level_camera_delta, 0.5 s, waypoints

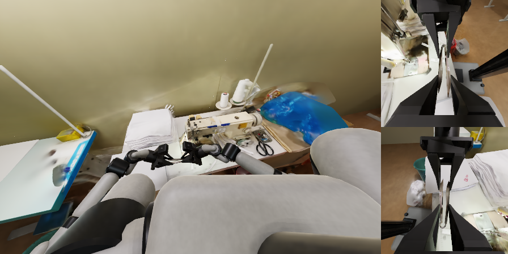R -50 532 255, -83 54 -10, -12 0 99, 18. L -113 537 249, 78 62 5, 6 1 -100, 25. Base. Camera 669, -1 74 68, 100 2 0

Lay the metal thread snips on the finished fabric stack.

R500500500500500500482 L501500500500500500475 B500500500
